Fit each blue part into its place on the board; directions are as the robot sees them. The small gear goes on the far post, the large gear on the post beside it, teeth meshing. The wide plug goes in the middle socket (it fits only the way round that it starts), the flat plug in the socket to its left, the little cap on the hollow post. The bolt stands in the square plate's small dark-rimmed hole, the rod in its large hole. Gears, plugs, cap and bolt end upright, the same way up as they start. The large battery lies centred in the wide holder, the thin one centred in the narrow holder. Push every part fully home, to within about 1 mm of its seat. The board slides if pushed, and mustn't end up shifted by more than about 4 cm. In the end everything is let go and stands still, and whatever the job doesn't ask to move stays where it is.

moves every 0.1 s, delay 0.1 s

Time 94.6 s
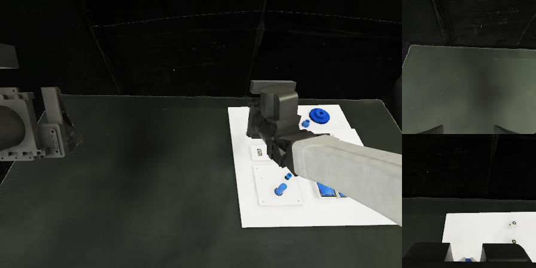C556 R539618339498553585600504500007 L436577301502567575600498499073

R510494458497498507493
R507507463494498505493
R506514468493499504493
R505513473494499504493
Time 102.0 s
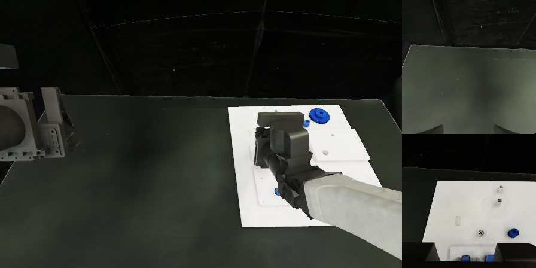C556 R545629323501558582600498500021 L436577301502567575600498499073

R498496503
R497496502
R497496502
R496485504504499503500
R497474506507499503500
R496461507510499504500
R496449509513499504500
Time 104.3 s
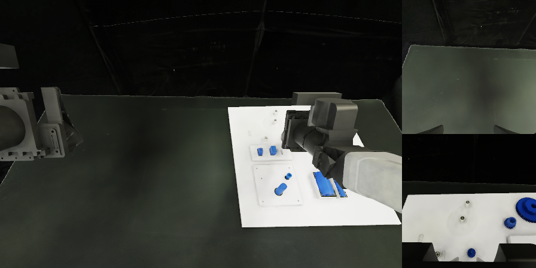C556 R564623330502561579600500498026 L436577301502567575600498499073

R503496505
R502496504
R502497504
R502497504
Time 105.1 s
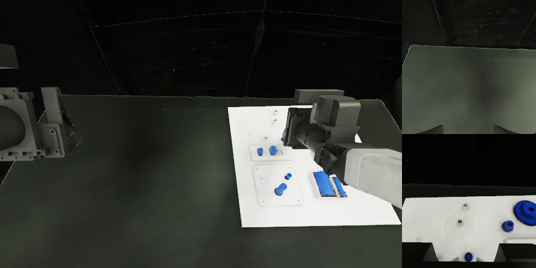C556 R564622332502560580600500498026 L436577301502567575600498499073

hold
hold
hold
R500501506
R501503512
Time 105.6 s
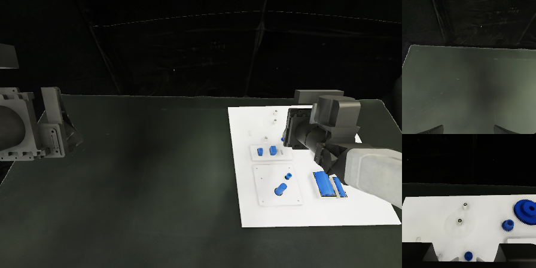C556 R564623331502560580600500498026 L436577301502567575600498499073

R501505516
R501506514499500500500
R501504509
R501504504
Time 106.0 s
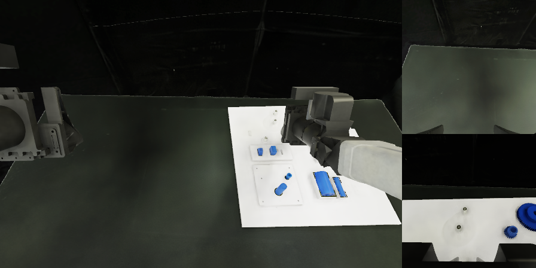C556 R564625336502561579600500498026 L436577301502567575600498499073

R500505499499500500500
R500508497498500500500
R500510496497500500500
R500511495497500500500
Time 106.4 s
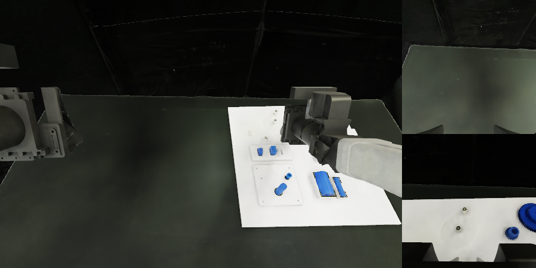C556 R565626336502562578600500498026 L436577301502567575600498499073

R500510495
R500507496
R500506496
R500505496
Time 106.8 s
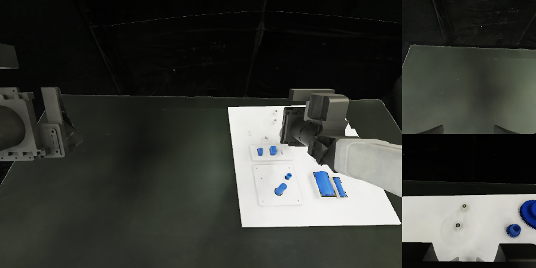C556 R565628336502563577600500498026 L436577301502567575600498499073

R500505496
R500505496
R500505496
R500505496
R500504497
R500502499
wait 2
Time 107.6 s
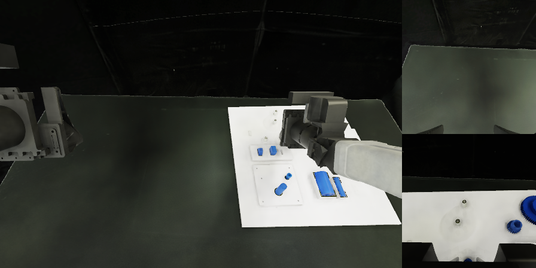C556 R565629335502564576600500498026 L436577301502567575600498499073

hold
hold
R500499501500500500474
R500500500500500500474
R500500500500501500487
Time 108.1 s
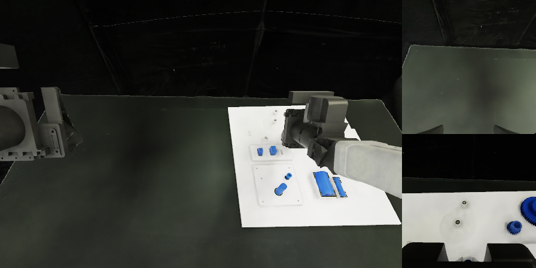C556 R565629335502564577600500498012 L436577301502567575600498499073

R500500500500501500490
R500500500500501500490
R500500500500500500490
R500493501501500500490
R500485502503500500490
R500476503506500500490
R499466504509500500490
R489452502516498500490
R478441500522495500490
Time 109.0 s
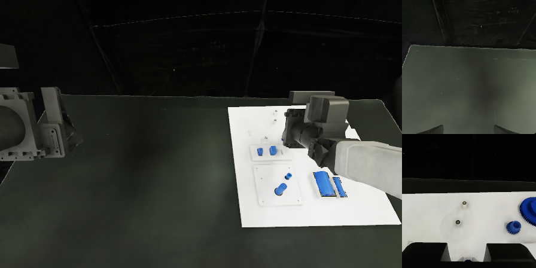C556 R564626334502562579600500498010 L436577301502567575600498499073

R469451499520493500490
R464466501516492500490
R468480501511493500490
R477488499507495500490
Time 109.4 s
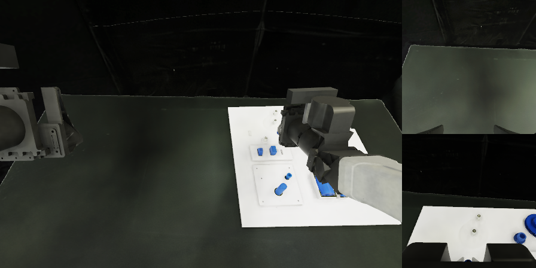C556 R556618333496551586600500505010 L436577301502567575600498499073

R487492499505497500490
R491493502503498500490
R493495502
R493498501501499500490
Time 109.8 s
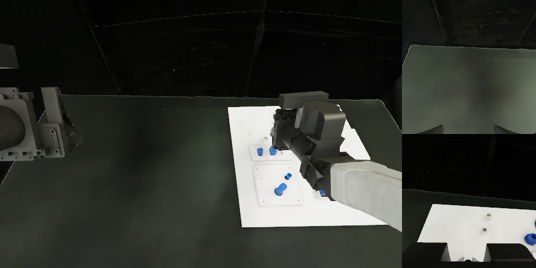C556 R553619332493549587600500508010 L436577301502567575600498499073

R492501500500499500490
R493505499498499499490
R493507499
R494506499498499499490
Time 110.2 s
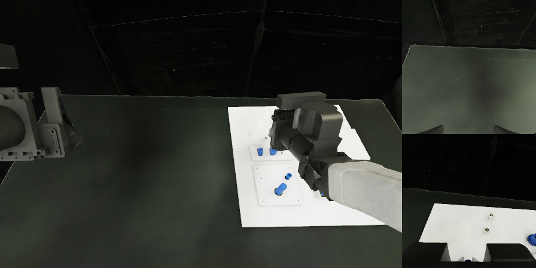C556 R552620332492550586600500509010 L436577301502567575600498499073

R495502500
R496499500
R496498500
R496498500
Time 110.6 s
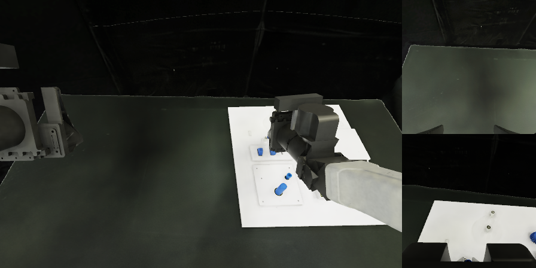C556 R551621332492551586600500509010 L436577301502567575600498499073

R496498500
R497497501
R499498501
R500498501
R500498501
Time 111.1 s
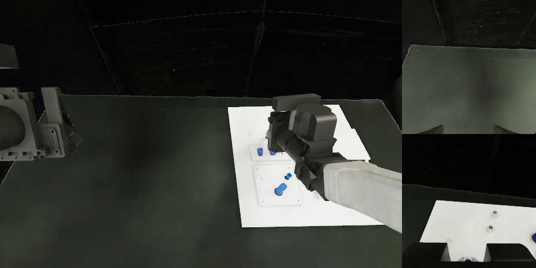C556 R550621332492551586600500510010 L436577301502567575600498499073

R500498501
R500498501
R500498501
R500497501
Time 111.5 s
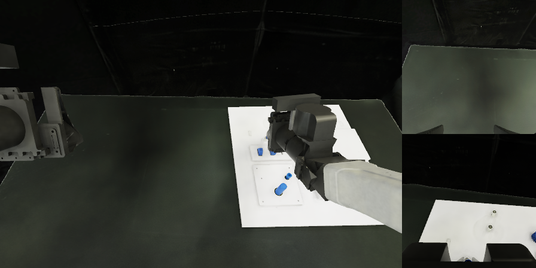C556 R550621332492551586600499509010 L436577301502567575600498499073

R500498501
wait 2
R498502501
R497506502499499500490
R497506502
R498507502
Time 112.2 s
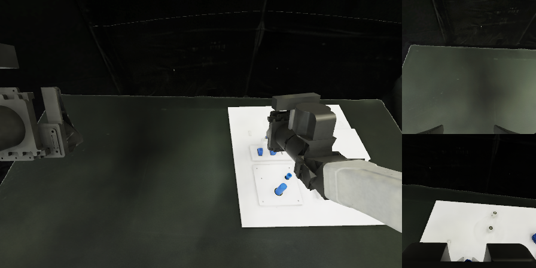C556 R550621333492551586600499510010 L436577301502567575600498499073

R499507501
R499507501498500500490
R499507501
R499507501
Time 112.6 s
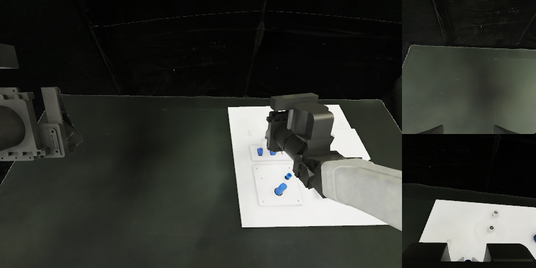C556 R550622333492552585600499510010 L436577301502567575600498499073

R499508500
R499508500
R499506501
R499505502
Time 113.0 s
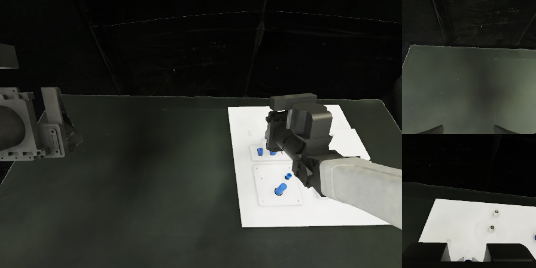C556 R550623333492553585600499510010 L436577301502567575600498499073

R499504502
R499504502
R500505502
R499505503
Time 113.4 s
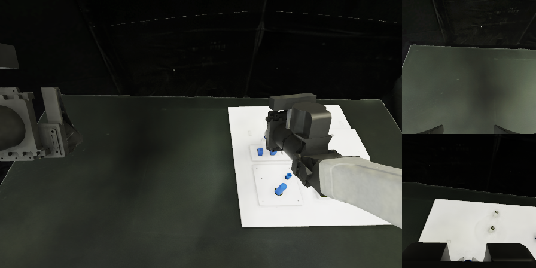C556 R550623333492553585600499510010 L436577301502567575600498499073

R499504503
R500503502499500500490
R500504501
R500504500
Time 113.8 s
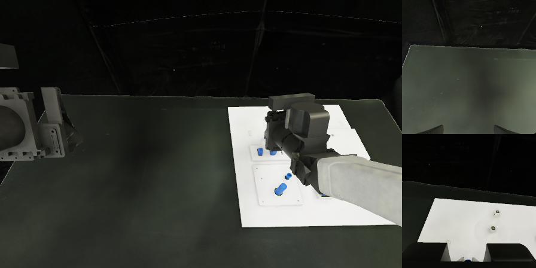C556 R550624334492553584600499510010 L436577301502567575600498499073

R500505499
R500505499
R500504500
R500504500
R500504500
R500503500
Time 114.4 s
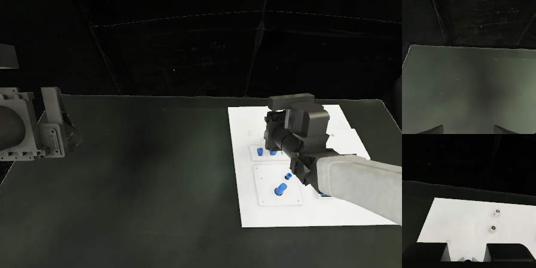C556 R550625334492554584600499510010 L436577301502567575600498499073

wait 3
R500502499498500500490
R500503497496500500490
R501507494494500500490
R501509491492500500490
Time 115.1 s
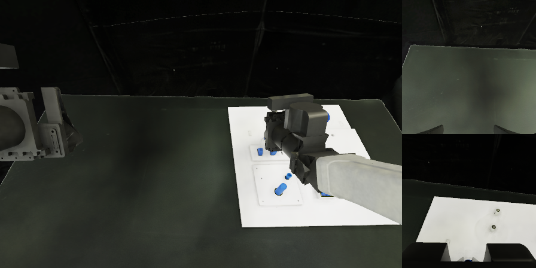C556 R550625334492555583600499510010 L436577301502567575600498499073

R501510491492500500490
R501510491490500499490
R501511491488500499490
R500507496490501499490
